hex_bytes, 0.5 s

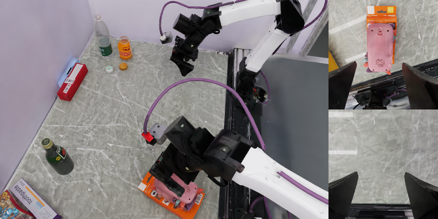R 89 739 763, -42 90 8, 18 0 98, 85. L 40 650 260, -42 87 26, 53 0 85, 85. Camera 850, 1 81 59, 100 -1 0

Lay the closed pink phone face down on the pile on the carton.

8008008008008008000008017FD7FC800800800014
